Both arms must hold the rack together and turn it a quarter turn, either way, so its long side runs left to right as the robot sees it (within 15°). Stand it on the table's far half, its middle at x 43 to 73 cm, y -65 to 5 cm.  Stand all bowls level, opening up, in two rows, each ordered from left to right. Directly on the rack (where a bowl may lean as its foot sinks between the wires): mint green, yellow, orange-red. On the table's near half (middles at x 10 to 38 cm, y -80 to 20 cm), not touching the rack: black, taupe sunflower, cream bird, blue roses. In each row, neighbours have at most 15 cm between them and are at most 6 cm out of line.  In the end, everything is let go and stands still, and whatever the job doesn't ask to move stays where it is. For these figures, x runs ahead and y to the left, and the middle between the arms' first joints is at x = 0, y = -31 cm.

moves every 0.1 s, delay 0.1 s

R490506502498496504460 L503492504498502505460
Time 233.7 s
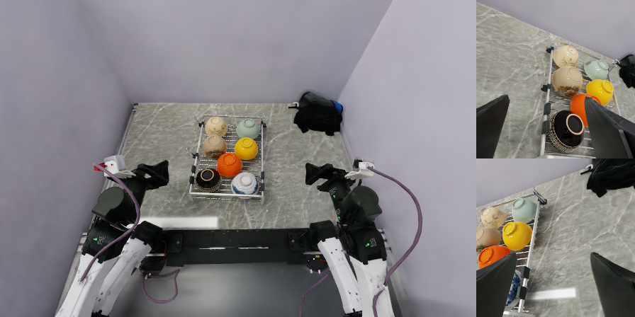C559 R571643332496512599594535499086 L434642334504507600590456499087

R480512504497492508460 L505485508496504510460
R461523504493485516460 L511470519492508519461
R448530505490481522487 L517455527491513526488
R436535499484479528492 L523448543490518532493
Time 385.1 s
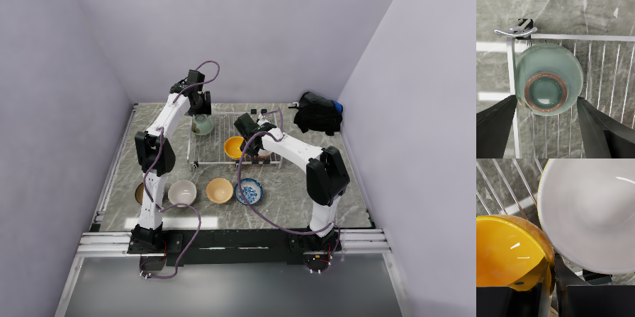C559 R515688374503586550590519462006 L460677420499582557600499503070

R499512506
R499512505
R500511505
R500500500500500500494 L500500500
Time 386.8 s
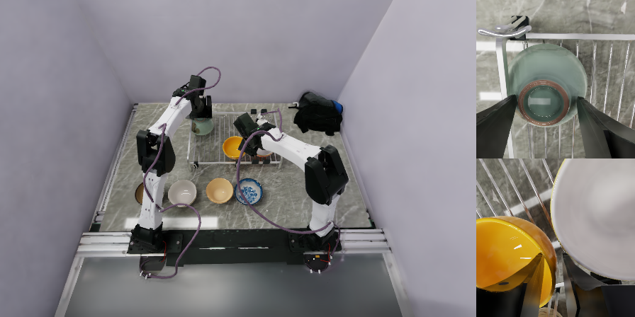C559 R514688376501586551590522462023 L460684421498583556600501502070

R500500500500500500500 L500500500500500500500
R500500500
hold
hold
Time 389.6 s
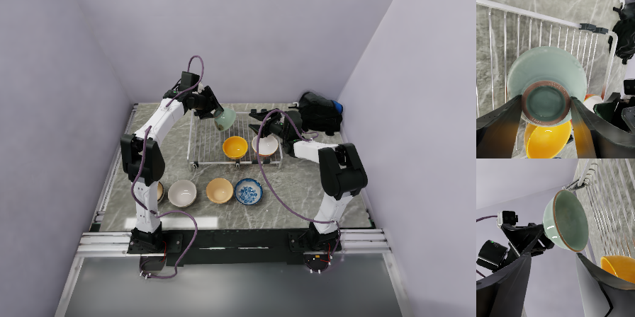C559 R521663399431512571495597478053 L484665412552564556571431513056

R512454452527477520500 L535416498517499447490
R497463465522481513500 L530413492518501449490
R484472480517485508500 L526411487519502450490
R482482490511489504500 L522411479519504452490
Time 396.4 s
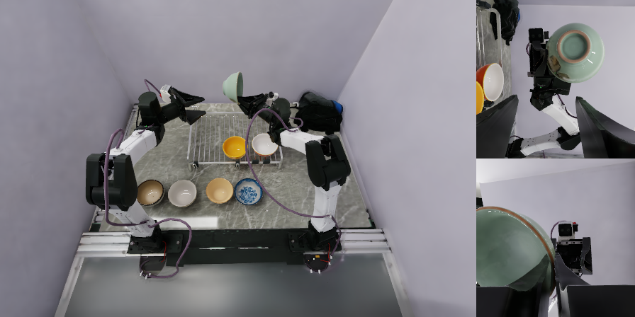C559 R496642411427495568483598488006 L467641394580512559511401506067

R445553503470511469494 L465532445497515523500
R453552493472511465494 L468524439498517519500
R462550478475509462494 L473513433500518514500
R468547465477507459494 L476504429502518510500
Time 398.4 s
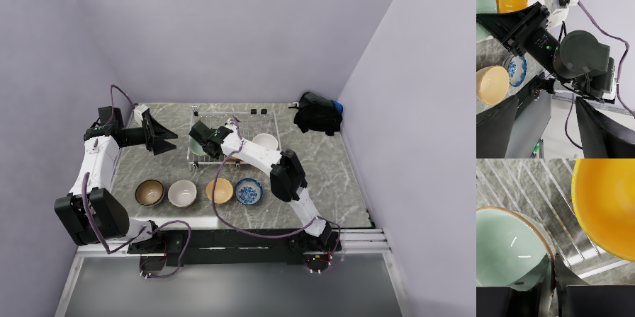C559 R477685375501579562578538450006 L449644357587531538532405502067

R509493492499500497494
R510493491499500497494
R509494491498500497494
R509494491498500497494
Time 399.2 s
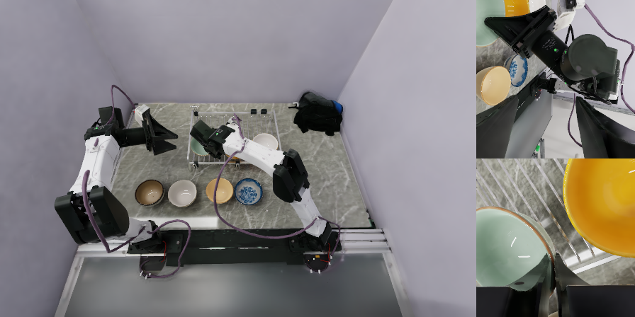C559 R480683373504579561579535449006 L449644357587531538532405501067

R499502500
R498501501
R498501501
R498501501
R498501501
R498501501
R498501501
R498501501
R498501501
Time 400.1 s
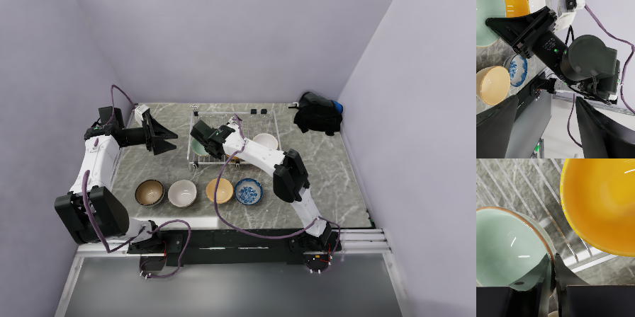C559 R480683373504580560579534449006 L449644358587531538532405502067

R498501501
R498501501
R498501501
R498501501
R499504501
R500507501498500501494
R501510501496501501494
R502513500495501501494
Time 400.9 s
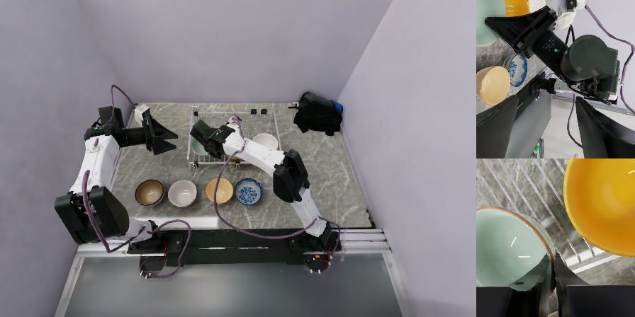C559 R479683374503579561579536450006 L449644358587531538532405502067

R502517499493501500494
R502518499493501501494
R503521500493501500494
R504523500494501500494
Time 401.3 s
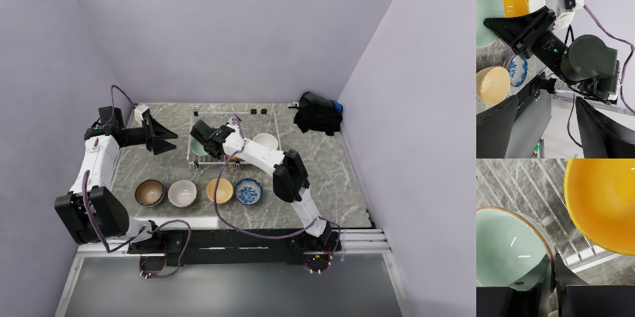C559 R479683373502580560578536449006 L449644358587531538532405502067

R504525501494501499494
R504528500495501499494
R504529500495501499494
R504531499495501499494
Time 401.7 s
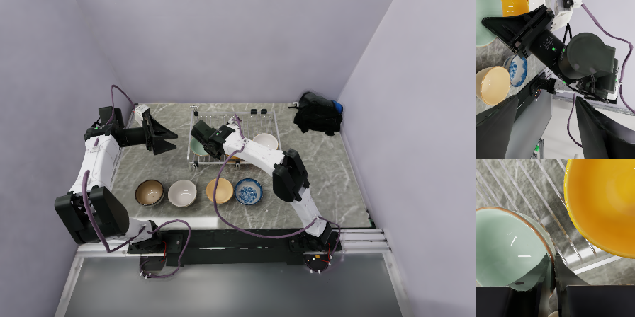C559 R479685373502580560578536449006 L449644358587531538532405502067

R504529499495501499494
R504526500495501499494
R504523500495501499494
R504522500495501499494
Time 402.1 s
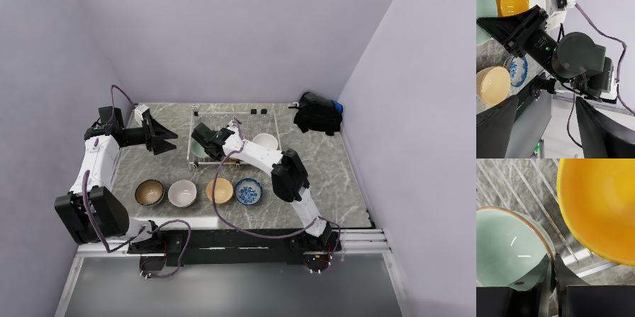C559 R479687373502580560578536449006 L448644358587531538532405502067

R504522499495501499494
R505522499495501499494
R505522499494501498494
R505521499494501498494
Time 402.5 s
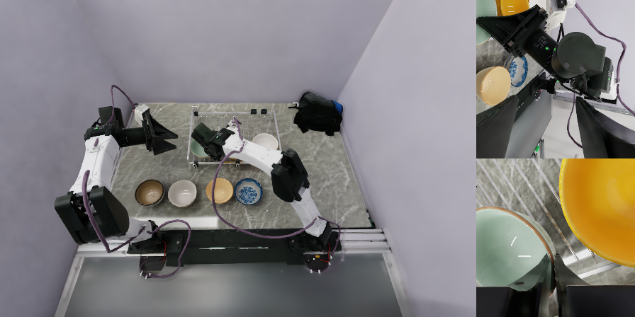C559 R478688374502580559578536449006 L448644358587531538533405502067

R505518499495501498494
R500500500500500500494
R500500500
hold
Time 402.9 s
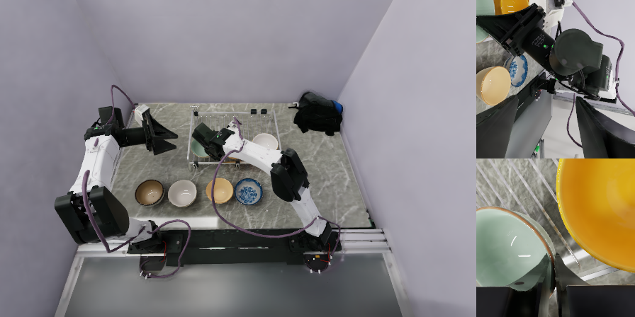C559 R478689374501581559577537448006 L448644358587531538533405502067

hold
R500500500500500500518
R500500500500500500518
R501501500500500500517
R502502498
R503502498
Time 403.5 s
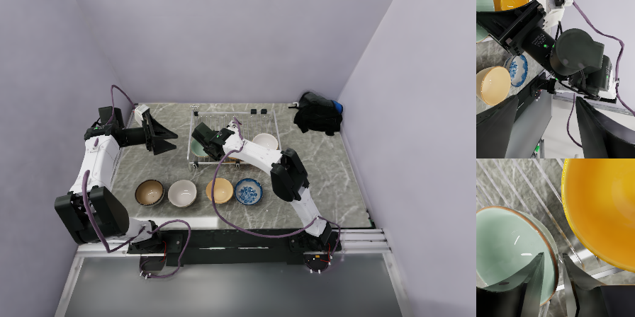C559 R478688375500580560576538448023 L448644358587531538533405502067

R503502497
R503502497
R504492495
R505481493
R508460491499499498500
R508438492
R529428498499492497500
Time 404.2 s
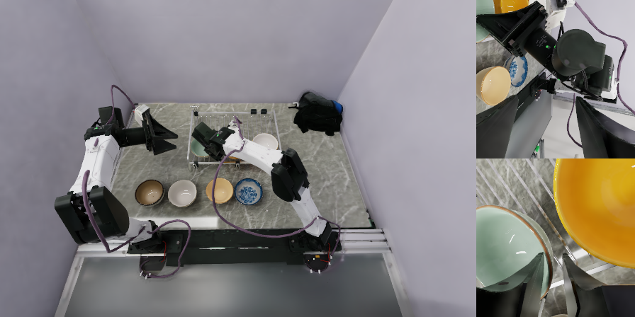C559 R479683374502581558577536448023 L448644358587531538533405502067

R552431502496486493500
R577444503494480488500
R589448504493476486500
R589456497495471486500
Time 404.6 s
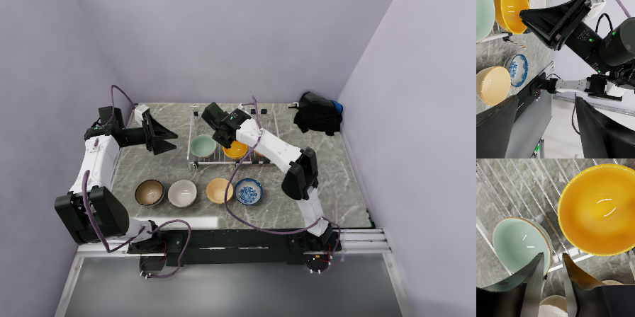C559 R493667377501582557582532453023 L448644358587531538533405502067

R584463489495466486500
R580471481496463486500
R578472480498462487500
R578475476501460487500
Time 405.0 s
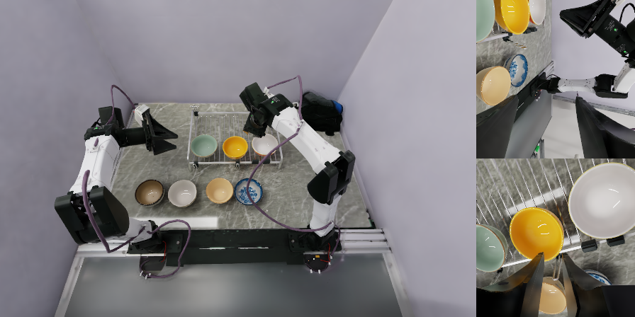C559 R525656377498585552595518474023 L448644358587531538533405502067

R576476474504459487500
R565480473506460488500
R554482477508462490500
R536487483508467492500
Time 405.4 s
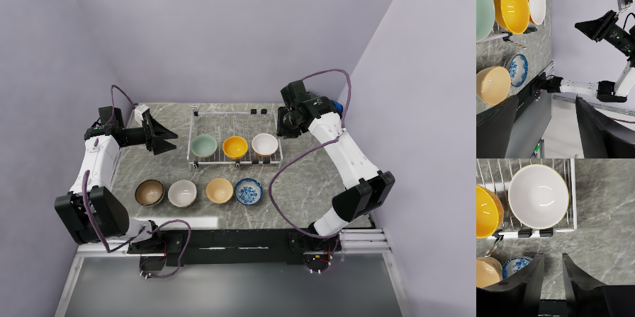C559 R547651369494586551600507499023 L448644358587531538533405502067

R524491488508471493500
R509494495506479496500
R500494500505484498500
R495494503505490500500
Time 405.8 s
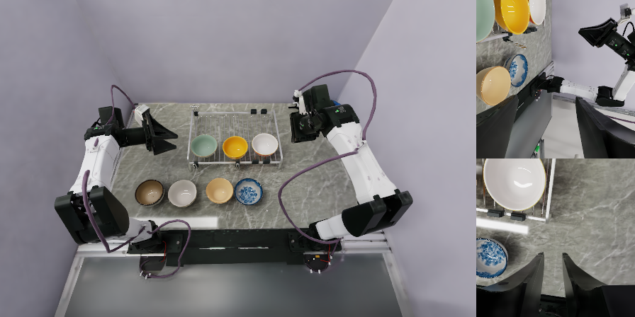C559 R557649364489585552598500521023 L448644358587531538533405502067

R495494503504493501500
R495494503504495502500
R495494503504495502500
R496494503504496502500
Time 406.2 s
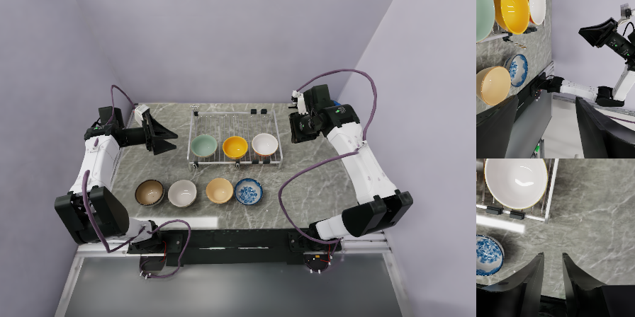C559 R556649365487584553597499525023 L448644358587531538533405502067

R497495502503498502500
R499497501
hold
hold
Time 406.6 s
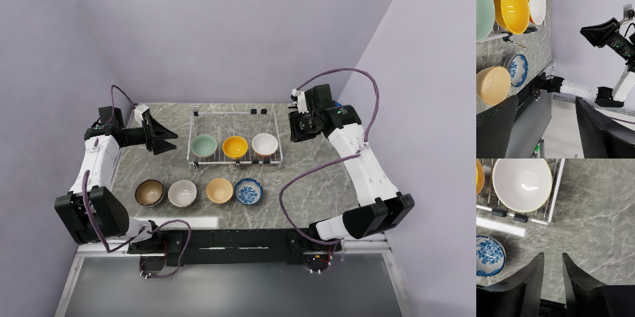C559 R556648365484582555596500527023 L448644358587531538533405502067

hold
hold
hold
hold
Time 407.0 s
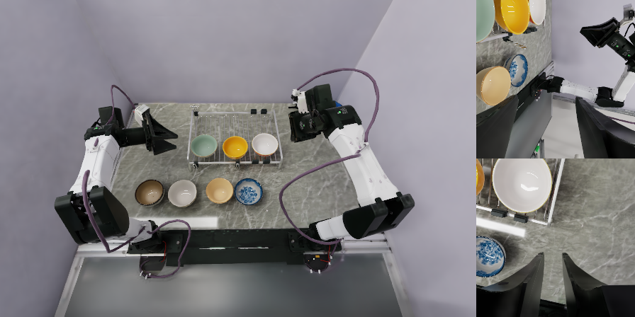C559 R556648365484582555596500527023 L448644358587531538533405502067

hold
hold
hold
hold
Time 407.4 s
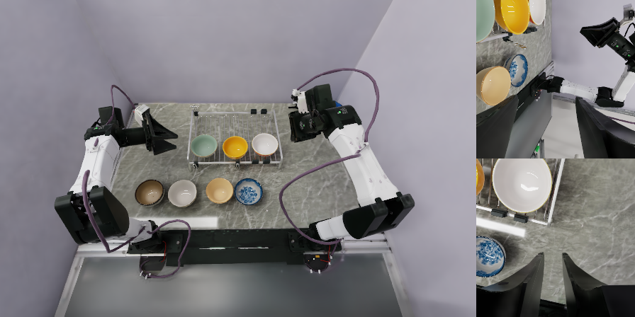C559 R556648365484582555596500527023 L448644358587531538533405502067

hold
hold
hold
hold
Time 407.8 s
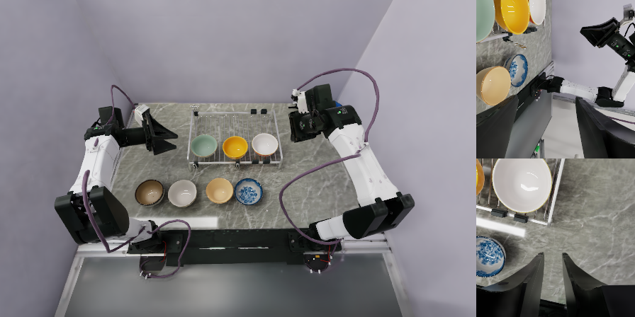C559 R556648365484582555596500527023 L448644358587531538533405502067

done
